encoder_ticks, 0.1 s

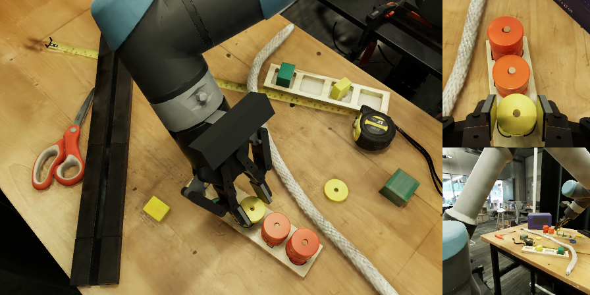R joints -200 -58 90 -104 -56 -119, 649 53 68, -4 61 -79, 100 6 0, 33. Camera 780 149 538, -30 -35 -89, -75 67 -1
-228,1384,3072,862,1413,692,33

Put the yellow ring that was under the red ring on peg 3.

-228,1385,3073,859,1413,692,20
